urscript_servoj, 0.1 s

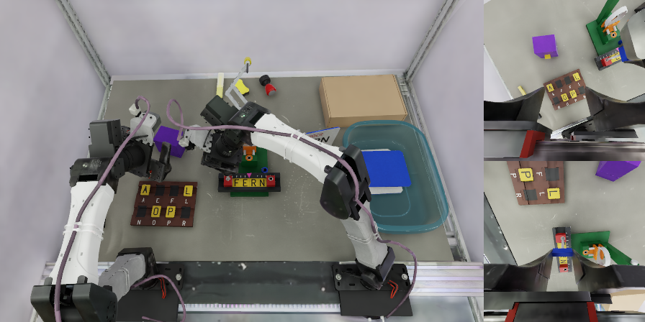R joints 52 123 119 -63 -12 -31, 279 87 146, 4 43 -90, 100 -8 1, 44. L joints 2 58 57 -47 18 19, 265 276 201, 65 -29 -71, -40 -91 0, 91. Camera -167 8 959, 49 4 -87, 1 -100 -4
servoj([0.9154, 2.1462, 2.0687, -1.0983, -0.2120, -0.5348]) # right
rq_move(133) # right
servoj([0.0428, 1.0045, 0.9910, -0.8173, 0.3192, 0.3392]) # left
rq_move(2) # left

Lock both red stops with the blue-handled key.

servoj([0.9234, 2.1331, 2.0188, -1.0416, -0.1682, -0.4095]) # right
rq_move(164) # right
rq_move(0) # left
